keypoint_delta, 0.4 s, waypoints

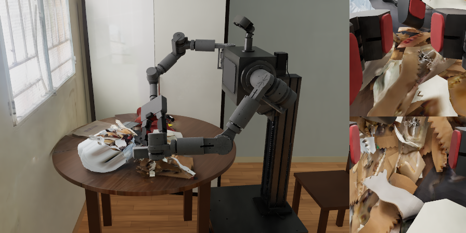R -114 817 1802, 4 60 -80, -73 57 38, 106. L -145 809 1728, -16 34 93, 99 6 14, 52. Camera 880, 0 34 94, 100 0 0

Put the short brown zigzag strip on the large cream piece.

R500500500500500500500500500 L500500500490500499511501502
